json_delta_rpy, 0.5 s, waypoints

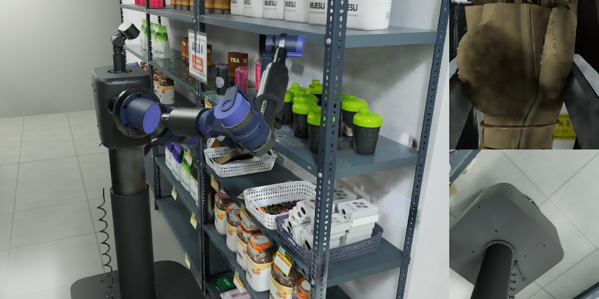R 281 -543 427, -2 2 -100, -70 -72 -1, 90. L 572 323 92, 76 13 -64, 11 -99 -6, 39. Camera -294 -1656 876, 35 87 -34, 93 -37 0

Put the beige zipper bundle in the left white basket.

{"left": {"position": {"x": 9.3, "y": -3.7, "z": -25.0}, "rotation": {"roll": -0.3, "pitch": -0.3, "yaw": 0.1}, "grip": 0.00}}
